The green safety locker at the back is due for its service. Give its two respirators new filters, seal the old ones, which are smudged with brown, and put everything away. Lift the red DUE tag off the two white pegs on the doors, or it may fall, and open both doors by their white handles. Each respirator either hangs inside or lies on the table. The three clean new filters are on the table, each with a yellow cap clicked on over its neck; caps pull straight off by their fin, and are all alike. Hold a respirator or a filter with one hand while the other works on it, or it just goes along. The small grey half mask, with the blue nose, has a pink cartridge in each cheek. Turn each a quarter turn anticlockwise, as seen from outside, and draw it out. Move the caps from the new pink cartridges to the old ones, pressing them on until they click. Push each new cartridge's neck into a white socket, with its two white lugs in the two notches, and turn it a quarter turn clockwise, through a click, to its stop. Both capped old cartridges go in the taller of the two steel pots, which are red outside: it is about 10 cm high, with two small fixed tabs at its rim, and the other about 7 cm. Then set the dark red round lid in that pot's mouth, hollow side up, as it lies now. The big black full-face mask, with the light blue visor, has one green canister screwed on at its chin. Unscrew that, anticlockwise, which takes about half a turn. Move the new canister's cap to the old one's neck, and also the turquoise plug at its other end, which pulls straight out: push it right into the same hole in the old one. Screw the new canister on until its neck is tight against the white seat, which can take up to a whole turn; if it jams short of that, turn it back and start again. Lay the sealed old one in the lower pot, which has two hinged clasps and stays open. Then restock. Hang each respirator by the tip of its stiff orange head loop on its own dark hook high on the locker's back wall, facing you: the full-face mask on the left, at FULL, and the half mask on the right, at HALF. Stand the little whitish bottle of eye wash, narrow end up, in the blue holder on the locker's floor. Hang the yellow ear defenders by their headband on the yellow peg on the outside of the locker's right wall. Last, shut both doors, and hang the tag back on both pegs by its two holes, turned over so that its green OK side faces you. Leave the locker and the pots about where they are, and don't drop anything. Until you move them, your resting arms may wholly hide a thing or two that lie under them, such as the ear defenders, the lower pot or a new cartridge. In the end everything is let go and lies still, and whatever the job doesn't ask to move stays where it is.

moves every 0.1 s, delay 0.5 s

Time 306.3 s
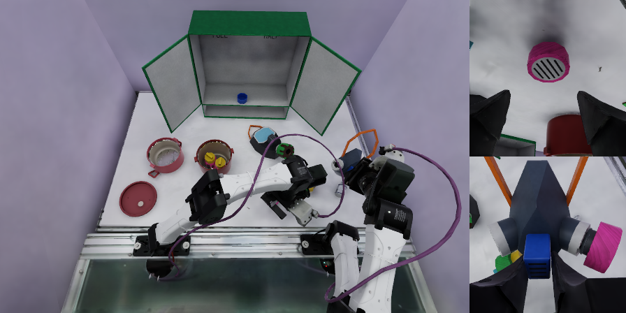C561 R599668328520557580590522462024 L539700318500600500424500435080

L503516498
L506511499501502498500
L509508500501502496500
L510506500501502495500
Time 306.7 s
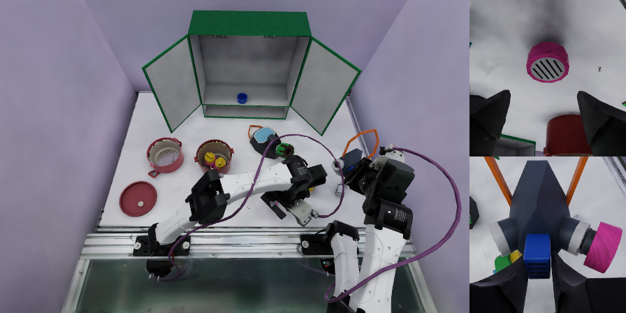C561 R599668328520557580590522462024 L538700318498600499424498435080

L508509500501502496500
L507508500501502497500
L509505501501502496500
L509505501501502496500
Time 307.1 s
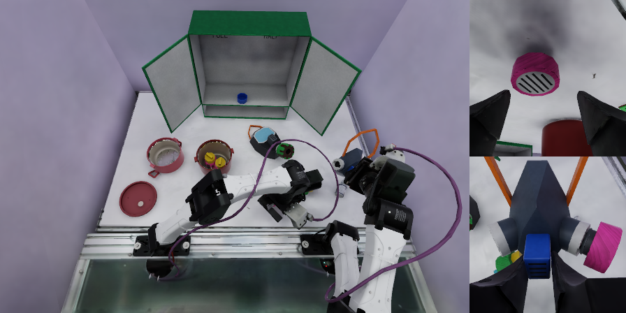C561 R599667328520556580590522462024 L536706317494600498424495435080

L508507500501502497500
L507506500501502497500
L508505501501502497500
L507504501501502497500
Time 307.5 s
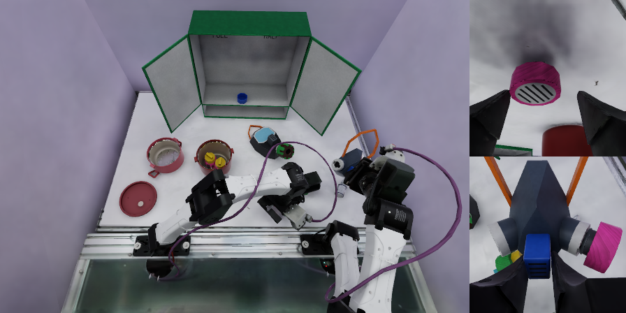C561 R599668328520557580590522462024 L536709317495600498424495435080

L507501501501502497500
L506501500501502498500
L506500500
L506499500
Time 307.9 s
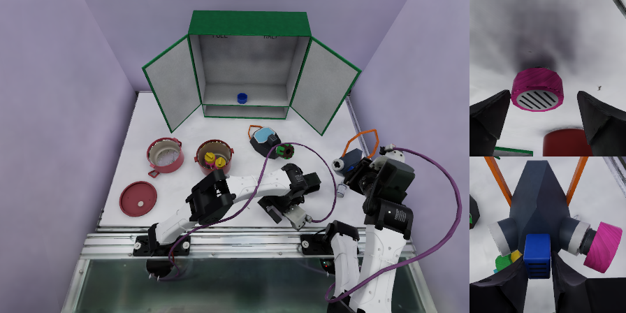C561 R599668328520557580590522462024 L536711317496600498424496435080

L505499501
L504499501
L503499501
L502499501
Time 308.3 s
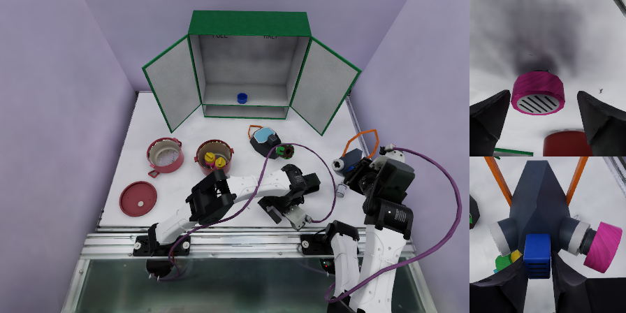C561 R599668328520557580590522462024 L537712317496600499424496435080

hold
hold
hold
hold
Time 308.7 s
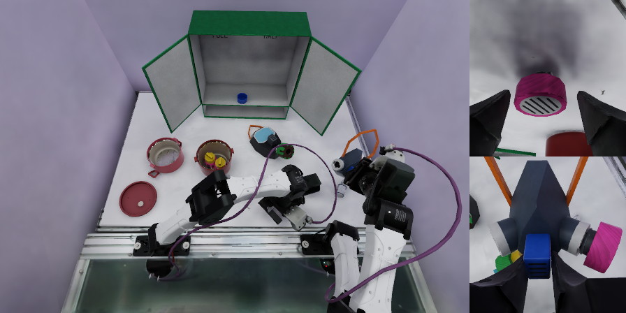C561 R599668328520557580590522462024 L538712317497600499423497436080

hold
L502499501
L503499500
L503500500
L500502500
L497504499
L496505500
L496505500
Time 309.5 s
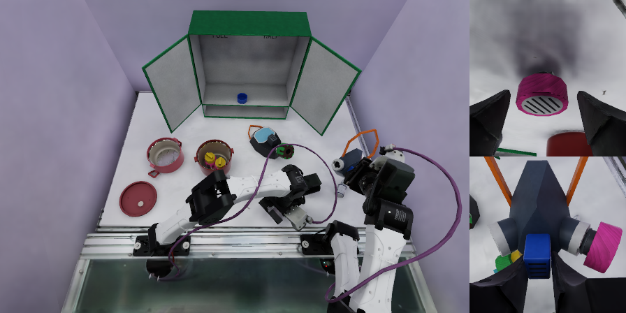C561 R599668328520557580590522462024 L538712317498600499423498436080

L496505500
L497503500
L498501500
hold
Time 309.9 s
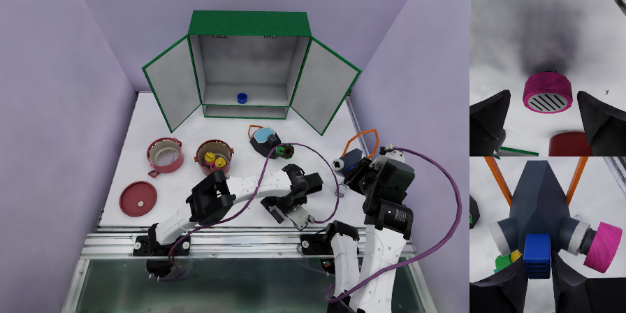C561 R599668328520557580590522462024 L540711317500600500423500437080

hold
L499499500500500501460
L499499500500500501460
L499499500500500501460
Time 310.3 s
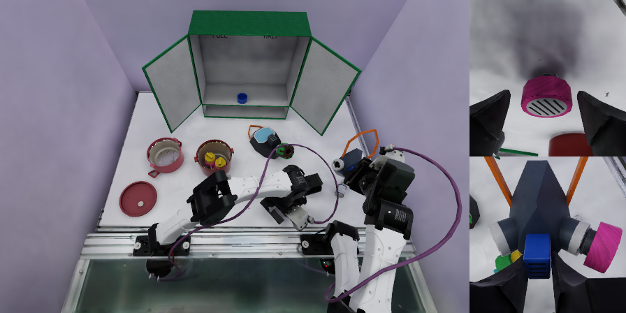C561 R599668328520557580590522462024 L539712317499600500423499437080

L499500500500500500460
L499500500500500500460
L500500500500500500460
hold
